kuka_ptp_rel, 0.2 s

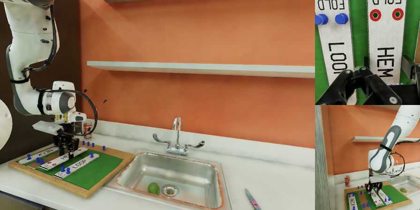R joints 19 18 6 -137 -4 155 31, 452 224 161, 0 1 -100, 7 100 1, 51. Camera -78 -368 532, 95 28 -16, 29 -96 5

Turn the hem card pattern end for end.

PTP_REL {A1 0.13, A2 0.62, A3 -0.19, A4 0.05, A5 -0.09, A6 0.59, A7 0.03}
GRIP(11.6)
